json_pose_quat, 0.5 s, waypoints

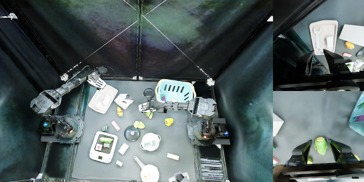R 149 -91 24, 20 4 -98, 11 -99 -2, 58. L 271 282 127, 0 0 -100, -48 -88 0, 32. Camera -242 4 1248, 41 0 -91, 1 -100 1
{"right": {"position": [0.149, -0.091, 0.024], "rotation": [0.014, -0.993, -0.052, -0.103], "gripper": 0.058}, "left": {"position": [0.271, 0.282, 0.127], "rotation": [0.001, 0.968, -0.249, 0.001], "gripper": 0.032}}

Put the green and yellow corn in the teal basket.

{"right": {"position": [0.149, -0.096, 0.021], "rotation": [0.011, -0.993, -0.052, -0.102], "gripper": 0.033}, "left": {"rotation": [0.001, 0.969, -0.249, 0.002]}}
